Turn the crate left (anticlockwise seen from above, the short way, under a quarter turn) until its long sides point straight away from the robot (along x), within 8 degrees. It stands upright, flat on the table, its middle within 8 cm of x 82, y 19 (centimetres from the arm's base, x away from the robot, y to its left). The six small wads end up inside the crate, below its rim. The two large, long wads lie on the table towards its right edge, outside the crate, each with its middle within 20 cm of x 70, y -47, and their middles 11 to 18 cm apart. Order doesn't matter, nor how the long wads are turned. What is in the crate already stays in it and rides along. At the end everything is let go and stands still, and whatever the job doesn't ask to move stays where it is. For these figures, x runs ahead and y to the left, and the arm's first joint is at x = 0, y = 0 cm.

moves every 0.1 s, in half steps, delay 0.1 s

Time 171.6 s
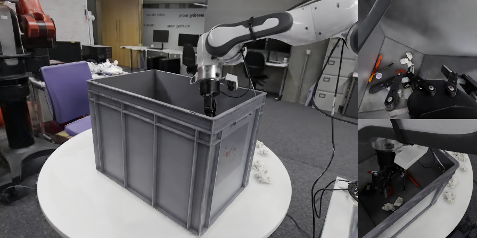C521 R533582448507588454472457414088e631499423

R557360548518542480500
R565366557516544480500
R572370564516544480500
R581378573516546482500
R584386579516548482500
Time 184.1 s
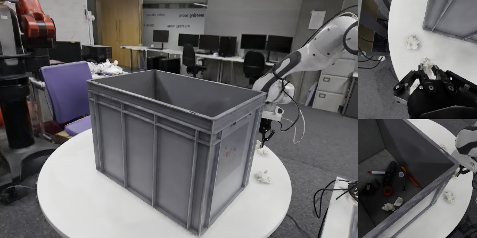C521 R599631510487596476409498541033e646498436

R497350470499498494490
R491334469501498494490
R489326471501498494490
R489326469503498494490
R487328469503498492490
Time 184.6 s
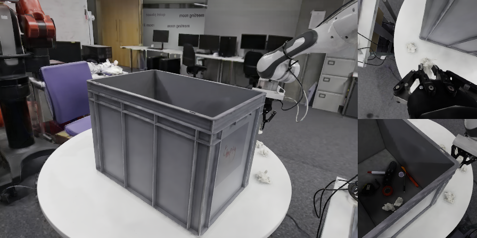C521 R595609508486596477408496538033e653491427

R487334467503498492490
R484336464501498492490
R482340464501498490490
R478342464503498490490
R474344463503498490490
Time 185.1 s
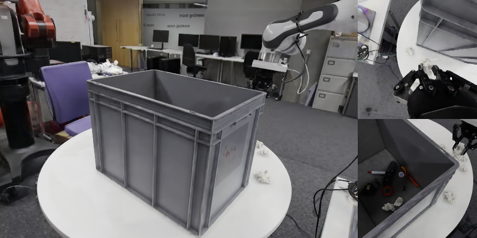C521 R588575503485596478406493533033e660486418

R468350457503496490490
R464352454503496488490
R453364445503496488490
R442374438505498488490
R440406436503498488490
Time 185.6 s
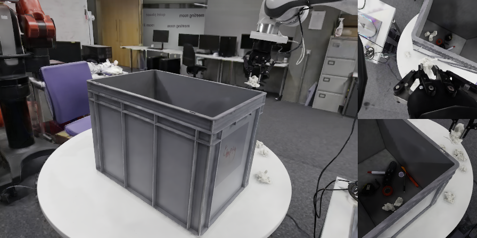C521 R577548495485597479404491527033e661485414

R442436438503500486490
R446460442503500486490
R466480462503502486490
R463496464501502486490
R462508460501504486490
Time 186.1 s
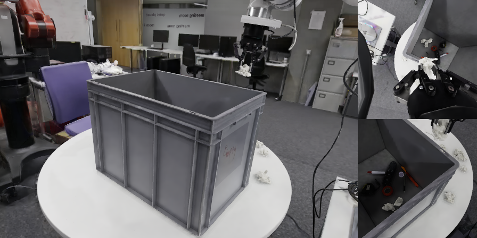C521 R563538483486597480403490521033e658486413

R453516453501502486490
R462514460501504488490
R462524462503504488490
R461534468503504490490
R453546465505504490490
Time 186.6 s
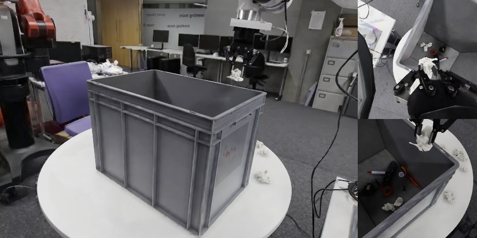C521 R554541474490597478402494518033e653487414

R465540472505506492490
R465550472505506492490
R469558473503506492490
R467568468503504492490
R477556473503506492490
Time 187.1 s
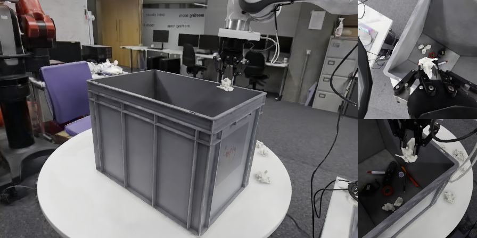C521 R544550468491597477401495516033e649488414

R475562471503506492490
R475566473503506492490
R471574471503506494490
R478560476503506494490
R480564476501506494490
